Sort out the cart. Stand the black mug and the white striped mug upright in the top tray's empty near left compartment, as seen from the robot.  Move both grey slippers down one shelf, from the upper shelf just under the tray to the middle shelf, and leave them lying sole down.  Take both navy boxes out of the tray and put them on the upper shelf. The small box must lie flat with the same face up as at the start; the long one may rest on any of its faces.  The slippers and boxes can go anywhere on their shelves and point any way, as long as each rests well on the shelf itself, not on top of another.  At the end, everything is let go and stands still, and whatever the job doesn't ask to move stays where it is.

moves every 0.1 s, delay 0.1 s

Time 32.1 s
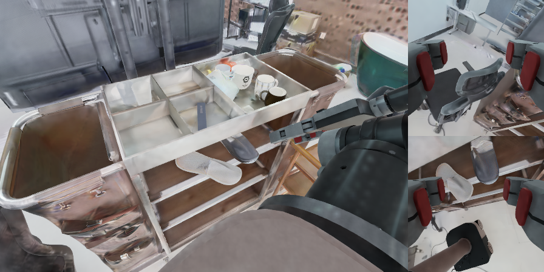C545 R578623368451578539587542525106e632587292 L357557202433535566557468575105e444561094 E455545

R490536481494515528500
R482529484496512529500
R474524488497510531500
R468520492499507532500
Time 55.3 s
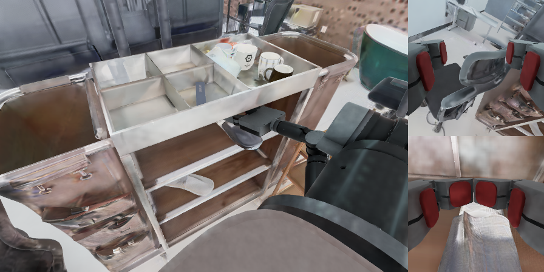C545 R530637434447533578582500557000e578621296 L355559202433535566557468575106e442564094 E455545

R486520520497499497500
R489521515497500498500
R493519511
R495516507498500499500
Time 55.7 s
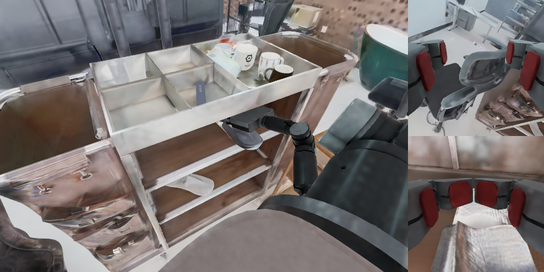C545 R524647442448539576582500557000e575621305 L355559202433535566557468575106e442564094 E455545

R502509494
R509502483
R513501478
R514502477
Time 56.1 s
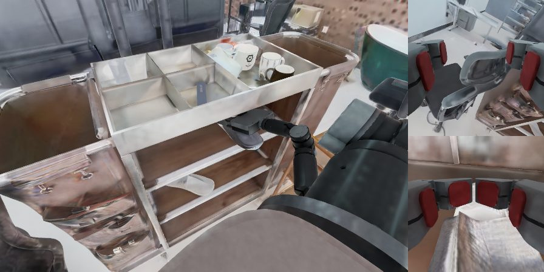C545 R526649439448541575582499557000e576621303 L355559202433535566557468575106e442564094 E455545

R513502477
R513502477e515498476
R511502479e515497478
R511502481
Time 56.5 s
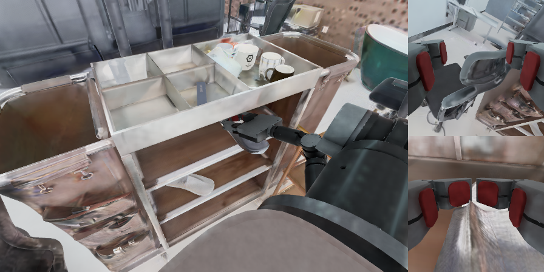C545 R532649428448541575582499557000e581621293 L355559202433535566557468575106e442564094 E455545

R506501490
R502502498
hold
hold
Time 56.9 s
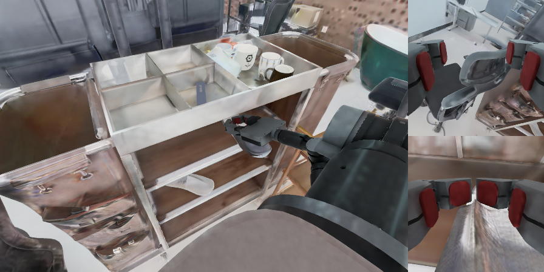C545 R533649425448541575582500557000e583620290 L355559202433535566557468575106e442564094 E455545

hold
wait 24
R498487503
R496475506
R500467502503500501500
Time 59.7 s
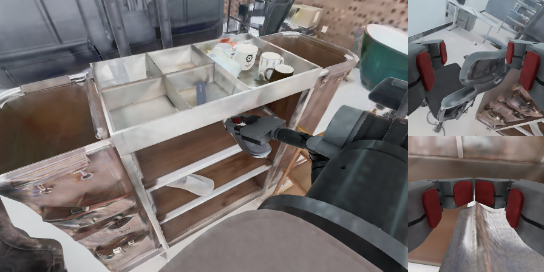C545 R533647426448541575582500557000e583620290 L355559202433535566557468575106e442564094 E455545

R503462497504500502500
R511472483500502507500
R520482471497503511500
R526491462492505514500e515487461
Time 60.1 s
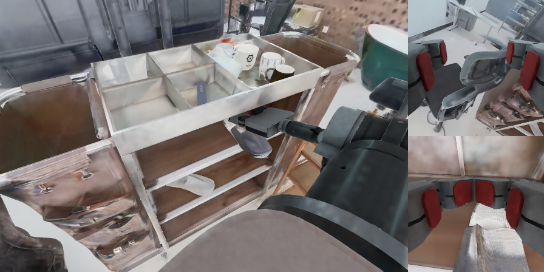C545 R537631420446535577583508555000e587618285 L355559202433535566557468575106e442564094 E455545

R531495459489507516500e514483458
R532501455486507518500
R533502455485508519500
R534503455485509521540
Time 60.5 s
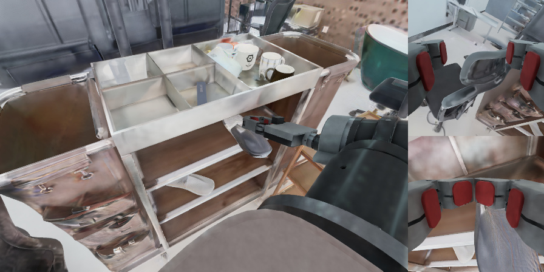C546 R548630403444534576582536544000e590612270 L355559202433535566557468575106e442564094 E455545

R535508454484510523540
R535512458485510524540
R533513462487510526540
R529520467487510526540
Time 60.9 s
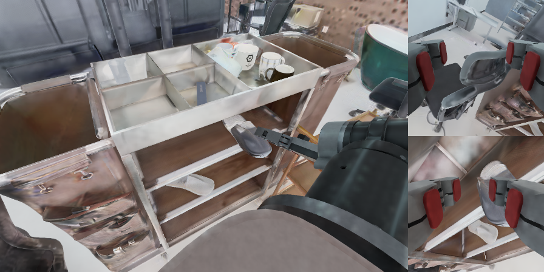C546 R564634382443530576563575518076e589603257 L355559202433535566557468575106e442564094 E455545

R525522471488510526530e500494493
R519527475488509528514
R513532476489507528500
R505531484493508525500
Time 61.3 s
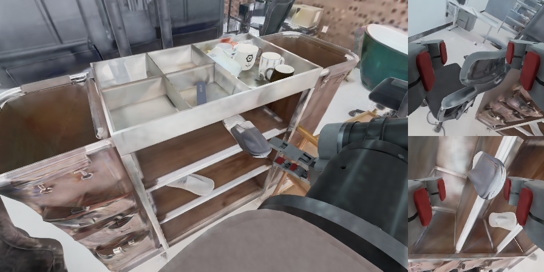C545 R573645370443520579528596496106e587603256 L355559202433535566557468575106e442564094 E455545

R497530491495510522500
R495521499498510514500
R495510505502509506500
R497504503502505503500
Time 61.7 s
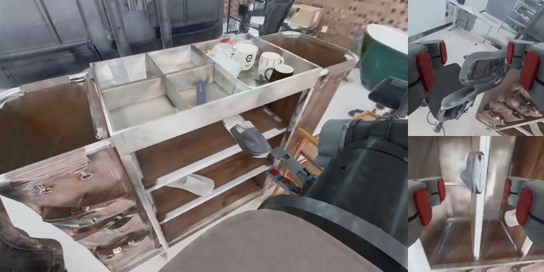C545 R571653369450510586506600492106e583606259 L355559202433535566557468575106e442564094 E455545

R499502501
R500501500
hold
hold
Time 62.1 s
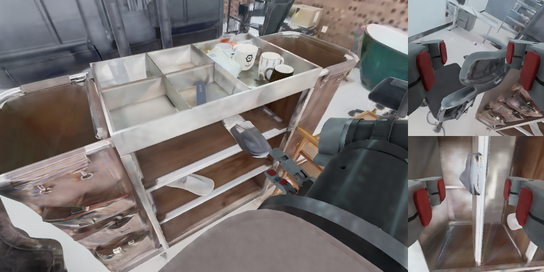C545 R570654369452509587504600492106e580607259 L355559202433535566557468575106e442564094 E455545

R495500513
R489500526
R485499534500500499500
R482499538
R482499536
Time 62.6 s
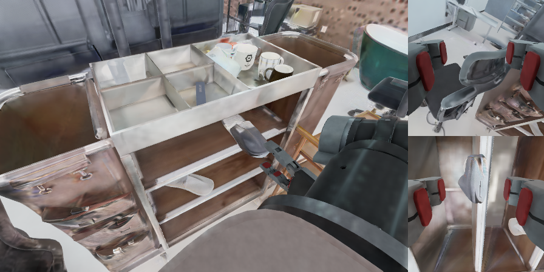C545 R566654381452510587505600492106e578610262 L355559202433535566557468575106e442564094 E455545

R482498534
R485498527
R488499520
R494500510500499500460
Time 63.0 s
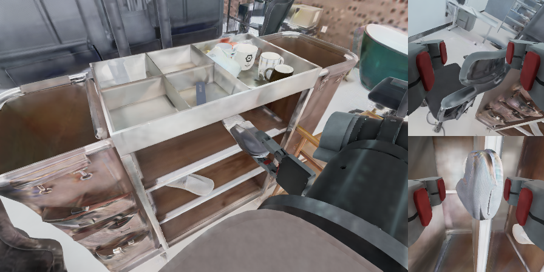C545 R559654394452510587505600492106e575613267 L355559202433535566557468575106e442564094 E455545

R498499503500499500460
R500500501500500500460
R500500500499500500460
R500500500500500500461
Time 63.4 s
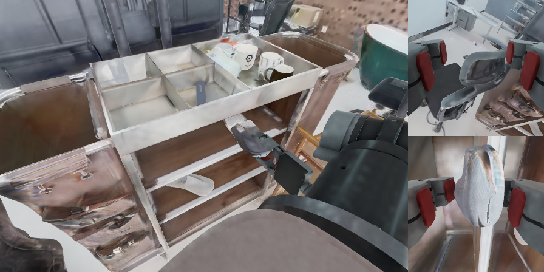C545 R558653396451509587505600492038e575614268 L355559202433535566557468575106e442564094 E455545

R500501500500500500481
R500500500500500500486
R500500500500500500486
R500500500500500500486
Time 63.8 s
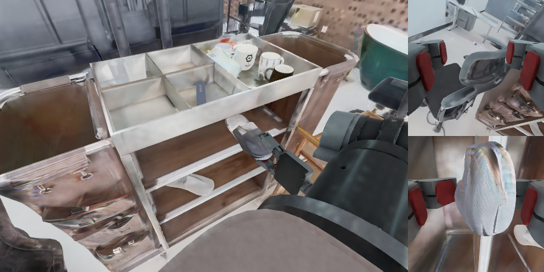C545 R558653396451509587505600492021e575614268 L355559202433535566557468575106e442564094 E455545

hold
Re503498496
Re503498496
hold
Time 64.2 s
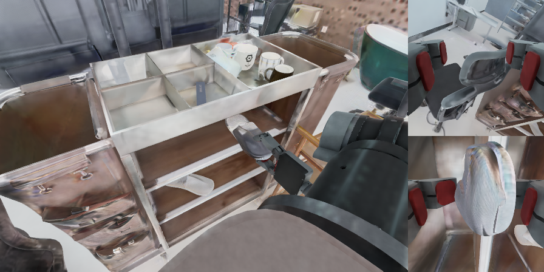C545 R558653396451509587505600492021e575613268 L355559202433535566557468575106e442564094 E455545

hold
hold
hold
hold
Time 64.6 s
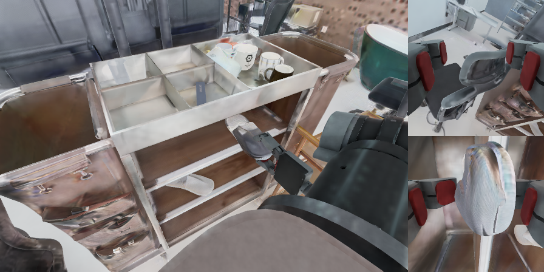C545 R558653396451509587505600492021e575613268 L355559202433535566557468575106e442564094 E455545

hold
R500494499
R501487498
R502483496
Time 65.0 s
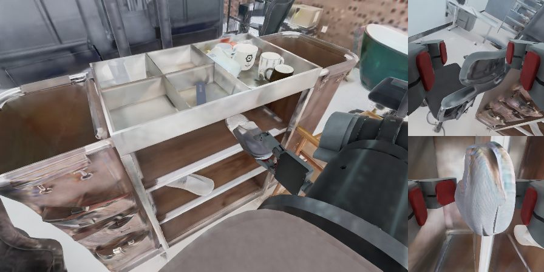C545 R558652396451509587506600492021e576613267 L355559202433535566557468575106e442564094 E455545

R503483494
R503486494
R504489494
R502495496
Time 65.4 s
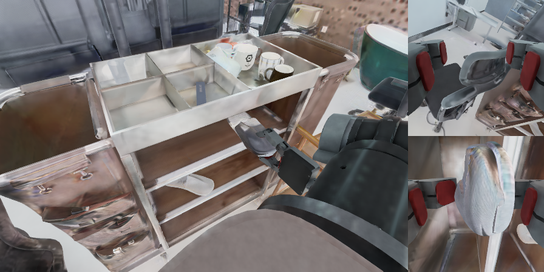C545 R560644393451509587506600492021e576610263 L355559202433535566557468575106e442564094 E455545

hold
hold
hold
R505500491
R510499482
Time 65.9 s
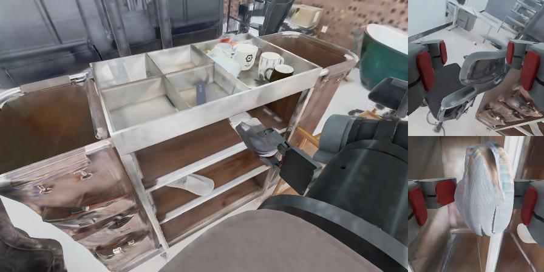C545 R560644391451509587505600493021e576609261 L355559202433535566557468575106e442564094 E455545

R516500471
R520501462499499500490
R522502458
R522501456499498500490
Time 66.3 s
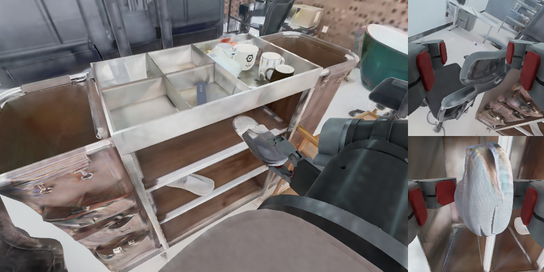C545 R567643378450509586505600492021e579605257 L355559202433535566557468575106e442564094 E455545

R522502454
R523503454499498500490
R520505454498496499490e525488495
R520509454498497498490e526489497
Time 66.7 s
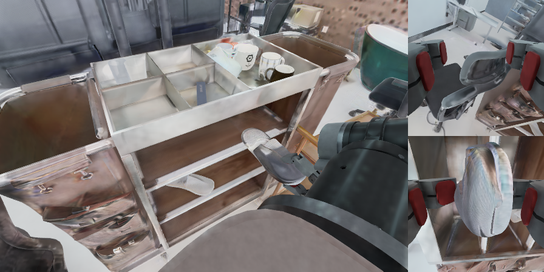C545 R577644355447511584506599491020e587600253 L355559202433535566557468575106e442564094 E455545

R515521461496499498490
R509528469495500497490
R502539480493502496490
R495548489492503496490
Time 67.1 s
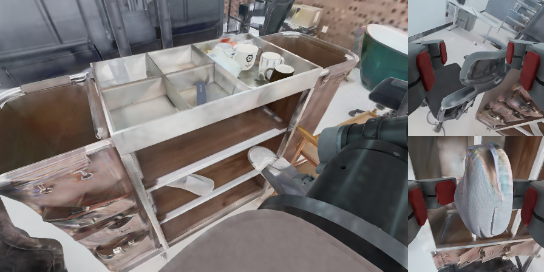C545 R582656342447520583511598484021e592598253 L355559202433535566557468575106e442564094 E455545

R488550499492503496490
R484551507492503495490
R481546518493503496490
R478541526494503498490
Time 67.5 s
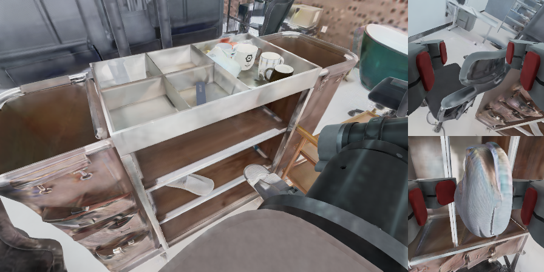C545 R576678344453534582517594471020e586601254 L355559202433535566557468575106e442564094 E455545

R477535534497502498490
R476528541498501499490
R476519546
R475512548502500501490
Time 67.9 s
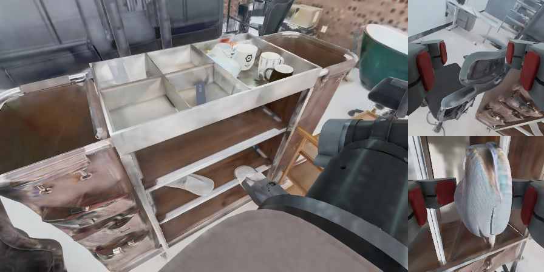C545 R567691358456538581518593467020e580606258 L355559202433535566557468575106e442564094 E455545

R476511549
R476509550502499501490
R477510550
R477510549500499500490
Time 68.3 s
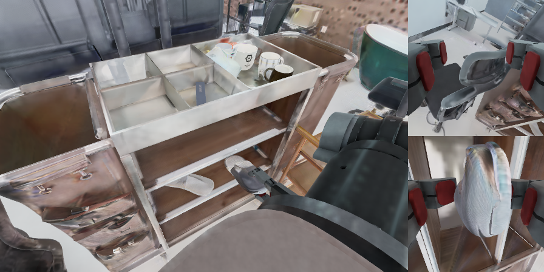C545 R557696379455536582517593469020e576614269 L355559202433535566557468575106e442564094 E455545

R476511547499499499490
R476512546498499499490
R476515543496499498490
R478517540495500497490
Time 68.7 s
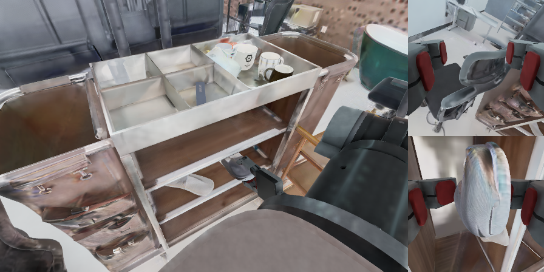C545 R547702399454539580519592466020e573619281 L355559202433535566557468575106e442564094 E455545

R481521531495500497490
R485524524495500497490
R490520517497500498490
R494517510497500498490
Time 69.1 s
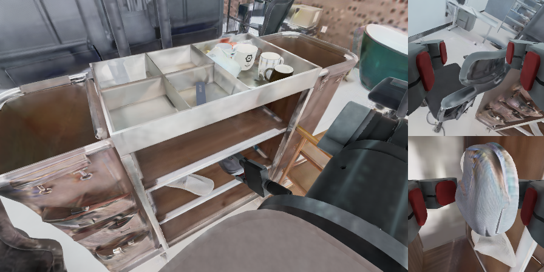C545 R539712412456547576524588459021e570621292 L355559202433535566557468575106e442564094 E455545

R497509505
R499501502
hold
hold
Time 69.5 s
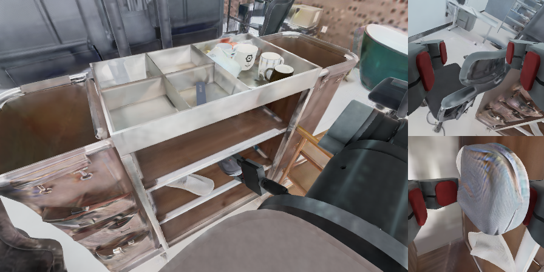C545 R538714414457549576524587457022e570621296 L355559202433535566557468575106e442564094 E455545

R500500500500500501540
R500500500500500501540
R499500500500500500540
R500500500500500500540
R500500500500500500540
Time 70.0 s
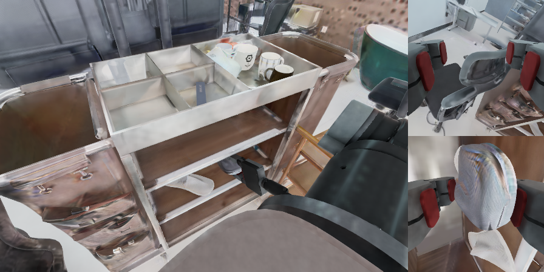C545 R539715414457549576524587457087e570621296 L355559202433535566557468575106e442564094 E455545

R500500500500500500519
hold
hold
R501503499496500497500
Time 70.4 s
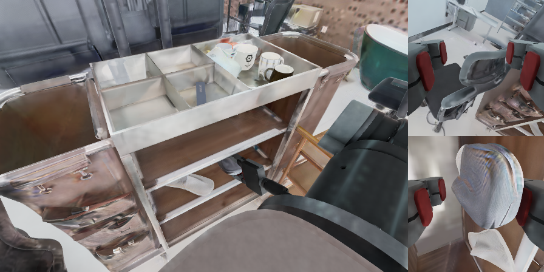C545 R539715414457549576524587457106e571621295 L355559202433535566557468575106e442564094 E455545

R502506498491499495500
R502505496490499494500
R501505495490499493500
R506500493492499493500
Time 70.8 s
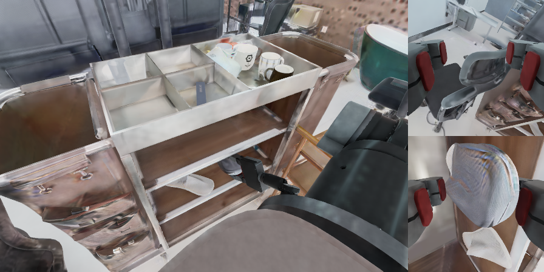C545 R539717412461563567530577444106e574621291 L355559202433535566557468575106e442564094 E455545

R509500487493498494500
R514494480494499496500
R518492472495500496500
R522487465497497494500
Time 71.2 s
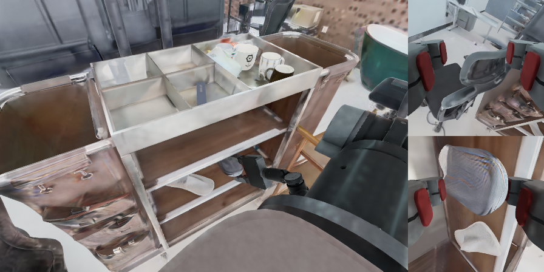C545 R545715404466572560536569438106e583619284 L355559202433535566557468575106e442564094 E455545

R523484458497495494500
R522480462498493493500
R520481465499490491500
R513485477500492493500
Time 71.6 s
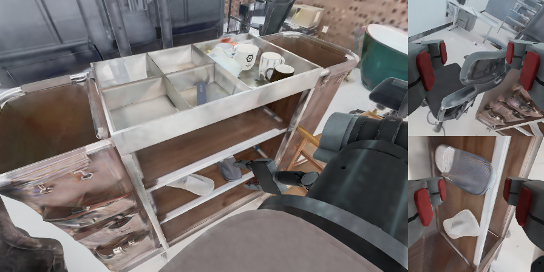C545 R554707387467577554550563441106e590614274 L355559202433535566557468575106e442564094 E455545

R509491484500494496500
R504495492500497498500e511494495
R502499498
hold
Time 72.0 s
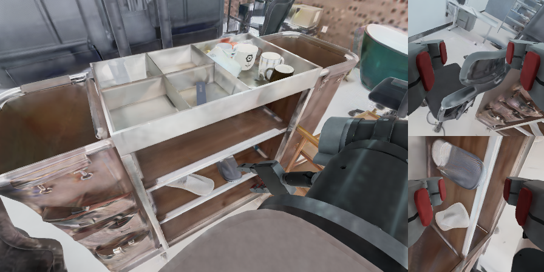C546 R556705383467579552555561443106e595611270 L355559202433535566557468575106e442564094 E455545

hold
hold
R502500493501494495500
R504501486501488490500
R507501482500483487500
